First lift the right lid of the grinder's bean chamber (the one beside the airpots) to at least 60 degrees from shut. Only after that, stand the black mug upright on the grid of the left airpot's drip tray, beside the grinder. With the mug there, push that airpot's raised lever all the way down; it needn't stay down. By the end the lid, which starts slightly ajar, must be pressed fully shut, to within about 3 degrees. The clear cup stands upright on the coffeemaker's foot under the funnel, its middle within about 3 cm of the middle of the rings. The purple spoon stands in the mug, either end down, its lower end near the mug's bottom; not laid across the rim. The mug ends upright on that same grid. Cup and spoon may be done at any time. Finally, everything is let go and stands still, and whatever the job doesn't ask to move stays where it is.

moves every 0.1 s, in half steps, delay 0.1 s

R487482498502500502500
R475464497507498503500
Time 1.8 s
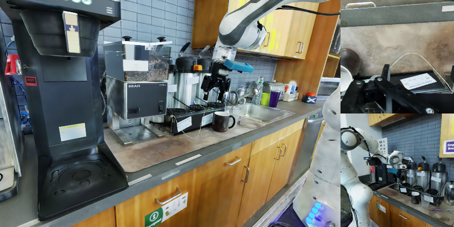C516 R546539436487599503416491446087e622439341

R450426496516496507500
R427392493527496513500
R408360490540494518490
R401344488552492524490
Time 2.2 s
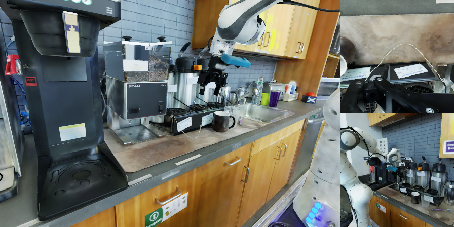C516 R539531436483598510418492444086e623440338

R401338486562490526485
R405338487569490529494
R407340486573490530490
R409346486574490532500
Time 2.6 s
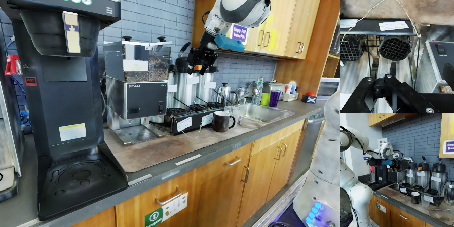C516 R522507435468588536422498437070e627443329

R412350487572490530495
R416352491569490529500
R420362498560494524500
R423370504553494522500
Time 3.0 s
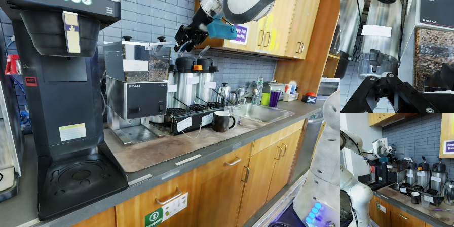C516 R506484433452563561426508433065e627445321

R434400516540498514500
R442422528529498510500
R461452526518500507500
R474472522509500504500
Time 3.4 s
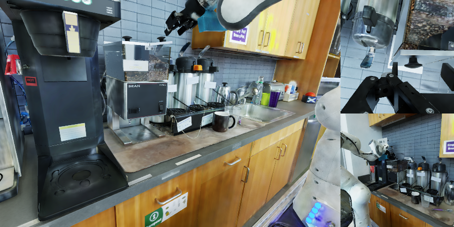C516 R498470433446546570427516433065e621446317

R483484516
R487486509
R489486506
R489488506
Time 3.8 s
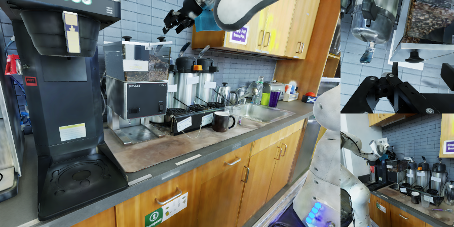C516 R496469435445545571427516433065e619445318

R491490506
R493494506
R497498505
hold
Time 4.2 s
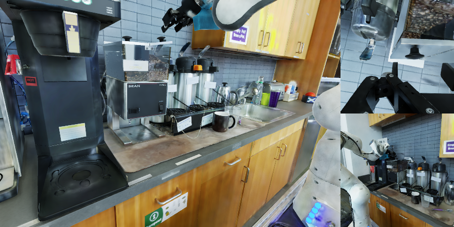C516 R495468436445543572427517434065e618445319

hold
hold
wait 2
R487510515
R472522530
